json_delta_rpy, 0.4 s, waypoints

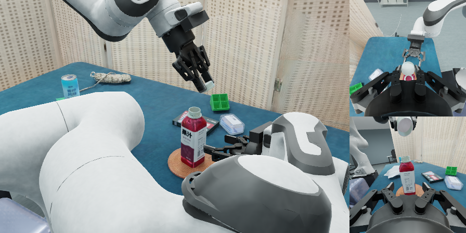R 411 -320 115, 18 96 -21, 97 -21 -12, 85. L 430 -262 276, 3 -59 -81, -100 -6 0, 38. Camera -247 -615 622, 72 47 -51, 55 -84 0

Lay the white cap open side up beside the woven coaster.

{"right": {"position": {"x": 11.6, "y": -43.3, "z": 57.9}, "rotation": {"roll": 6.3, "pitch": 29.8, "yaw": 2.9}}, "left": {"position": {"x": -0.7, "y": -21.3, "z": 3.8}, "rotation": {"roll": -20.5, "pitch": -1.1, "yaw": 0.1}, "grip": 0.00}}
